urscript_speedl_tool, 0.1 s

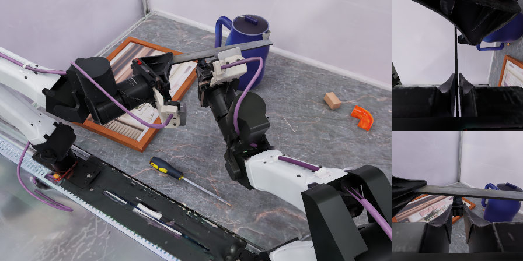R 16 436 521, -34 -28 90, 94 -5 34, 19. L -56 414 522, 79 -1 62, 1 100 1, 5. Camera 716, 0 78 62, 100 0 0

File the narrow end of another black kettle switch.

speedl(in_tool([0.004, 0.016, 0.000, -0.04, 0.02, 0.43]), a=5) # right
rq_move(255) # right
speedl(in_tool([0.000, 0.000, 0.000, 0.00, 0.00, 0.00]), a=5) # left
rq_move(255) # left
